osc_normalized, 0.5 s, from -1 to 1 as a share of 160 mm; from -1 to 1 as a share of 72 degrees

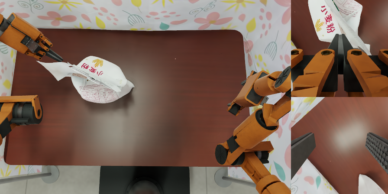R 383 -282 274, 15 -7 -99, -83 53 -17, 71. L 506 304 248, -13 -49 -86, -72 65 -26, 0. Camera 180 2 1048, 24 1 -97, 2 -100 0

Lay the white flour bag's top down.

[0.000, 0.000, 0.000, 0.000, 0.000, 0.000, -0.99, -0.148, 0.042, -0.030, 0.007, 0.031, 0.006, 1.00]
